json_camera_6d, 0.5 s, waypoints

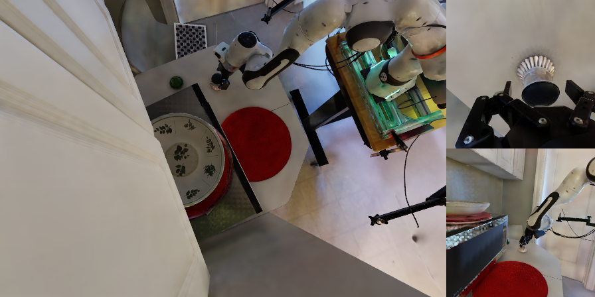R -20 -343 1261, -32 17 93, 7 99 -16, 88. Camera 1249, 0 -15 -99
{"arm": {"position": [-0.020, -0.343, 1.261], "rotation": [0.944, -0.018, 0.329, 0.073, 0.985, -0.156], "gripper": 0.088}}

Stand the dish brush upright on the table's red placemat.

{"arm": {"position": [-0.024, -0.343, 1.260], "rotation": [0.940, -0.009, 0.342, 0.064, 0.986, -0.151], "gripper": 0.042}}
